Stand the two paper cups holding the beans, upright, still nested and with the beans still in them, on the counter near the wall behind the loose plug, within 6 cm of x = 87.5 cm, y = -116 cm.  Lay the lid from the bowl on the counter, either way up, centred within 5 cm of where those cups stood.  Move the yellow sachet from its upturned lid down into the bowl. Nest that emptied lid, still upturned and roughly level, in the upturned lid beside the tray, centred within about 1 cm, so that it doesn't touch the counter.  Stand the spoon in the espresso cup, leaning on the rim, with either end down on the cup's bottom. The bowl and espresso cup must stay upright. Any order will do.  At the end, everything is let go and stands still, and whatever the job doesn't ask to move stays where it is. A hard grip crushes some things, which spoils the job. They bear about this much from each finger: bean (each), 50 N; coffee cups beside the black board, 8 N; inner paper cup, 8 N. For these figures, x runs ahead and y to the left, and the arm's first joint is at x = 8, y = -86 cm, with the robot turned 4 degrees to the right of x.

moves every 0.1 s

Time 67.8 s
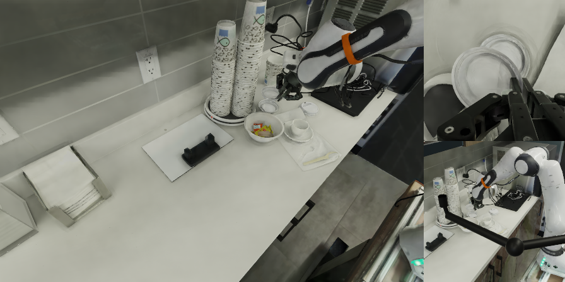C548 R574635431480594529557535426008e631512327

R493510503
R493509502
R494509501
R495508502
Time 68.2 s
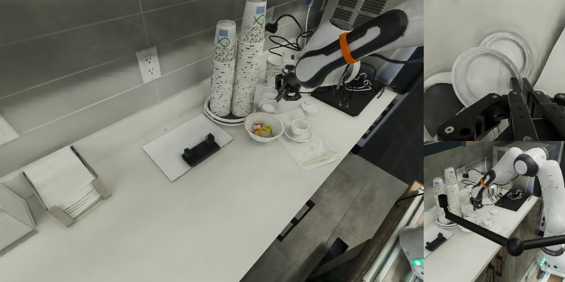C548 R573637431479594527557534426008e631513328

R497506502
R498503502
hold
hold
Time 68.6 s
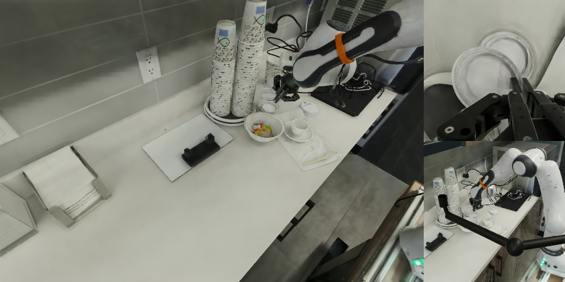C548 R572638432479594526558534426008e630514330

R500499499
R501499498
R501499498
R501499498
R501499498
R501499498
R501499498
R501499498
R501499498
R501499498
R501499498
R501499498
R501499498
R501499498
R501499499
hold
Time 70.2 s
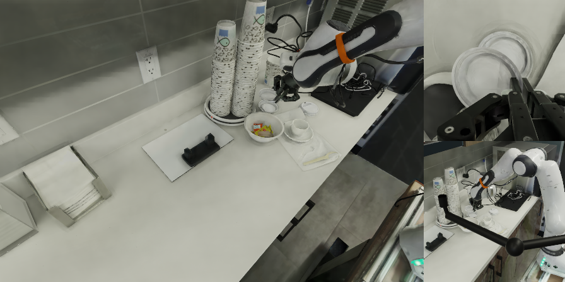C548 R572638432479594526558533426008e630514329

hold
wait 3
R503510502
R506517504
R507520505
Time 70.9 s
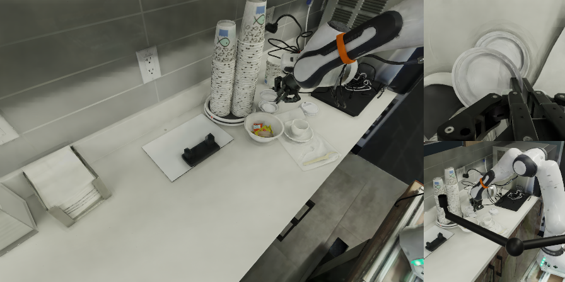C548 R574639431479594525558533425008e630514330

R506523508
R503523509
R501523509
R499521508
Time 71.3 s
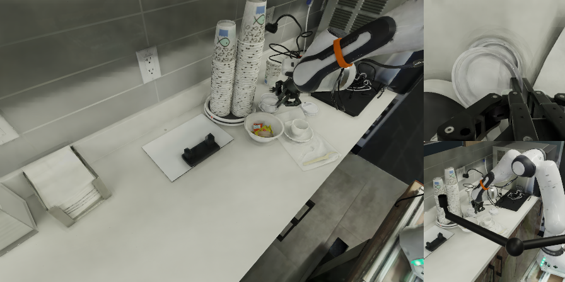C548 R575644431479595525558532425008e630516332

R498518508
R498517509
R498516509
R499514509
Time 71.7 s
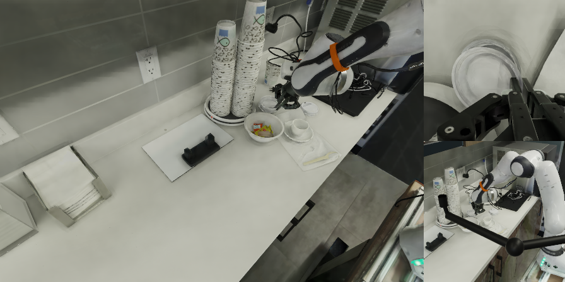C548 R576647431479595525558532425008e629517333

R499512509
R498511509
R498509509
R497508509
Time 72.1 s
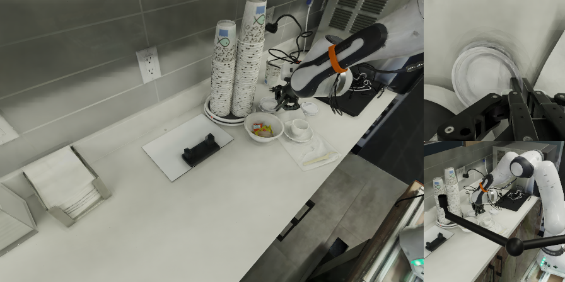C548 R576649431479595525558532425008e629517334

R497507509
R497507509
R497507509
R497507508
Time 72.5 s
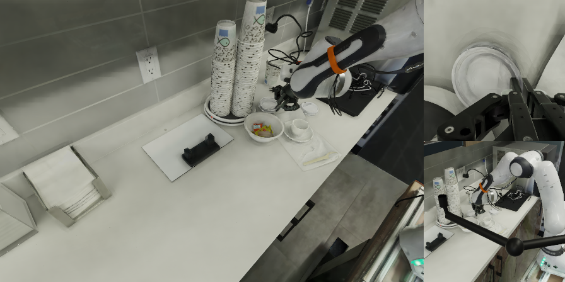C548 R576650432479594526558533426008e628518335

R498505507501501500518
R498503505501501500518
R498500503501500500517
R499499501500500500508
